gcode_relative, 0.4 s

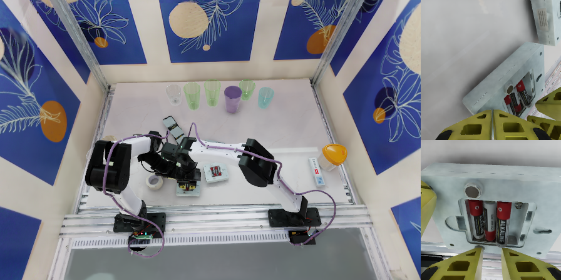R 130 118 50, -26 10 -96, -4 -99 -10, 14. L 176 160 39, -27 -61 -75, -32 -68 66, 0. Camera -203 24 971, 52 -1 -86, -3 -100 -1

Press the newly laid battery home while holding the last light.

T1 G91 G1 X-1.4 Y0.6 Z0.0 A0.5 B0.5 C-0.2 S13.0
